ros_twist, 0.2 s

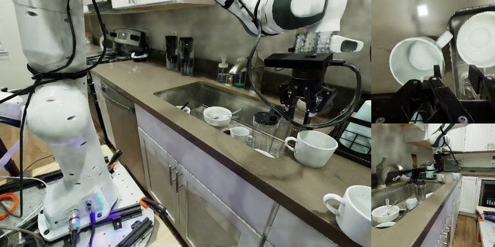R 508 -349 108, -4 -13 -99, 15 98 -14, 42. Camera -21 -494 349, 55 67 -50, 77 -63 0

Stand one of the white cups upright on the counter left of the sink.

twist: {linear: {x: 0.001, y: 0.002, z: -0.003}, angular: {x: -0.01, y: 0.01, z: 0.00}}
gripper: {position: 0.042}
